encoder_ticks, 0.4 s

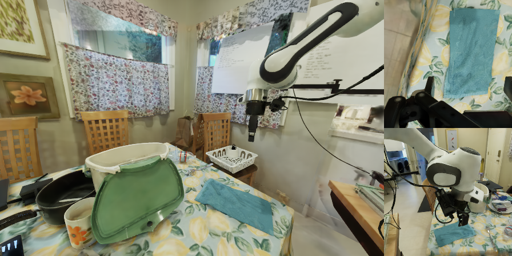R joints -81 21 56 -127 -6 130 -18, 478 -180 236, -5 25 -97, 3 97 25, 84. Camera 495 430 436, 39 -88 -27, -91 -41 4
1132,2282,2688,608,1977,3531,1844,84

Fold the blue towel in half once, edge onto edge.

1133,2288,2687,611,1974,3529,1845,84
